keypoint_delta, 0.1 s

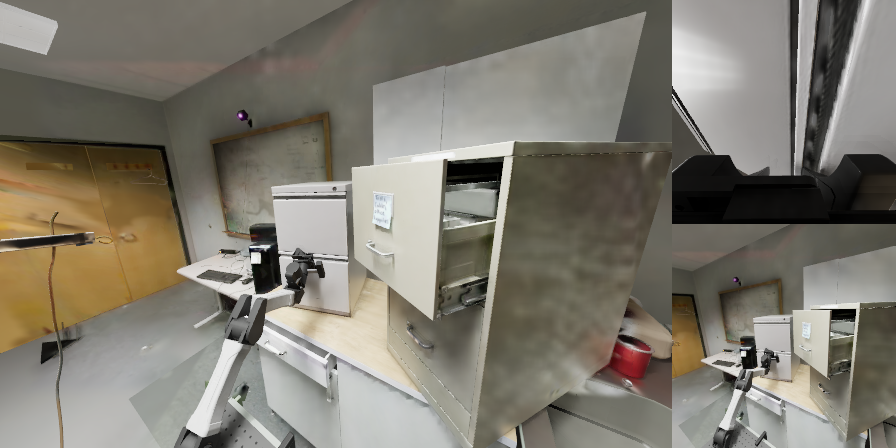R -205 380 997, 11 -42 90, 10 91 41, 48. Camera 730, -1 23 97, 100 5 0

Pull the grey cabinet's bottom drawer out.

R501492504515494494512502499
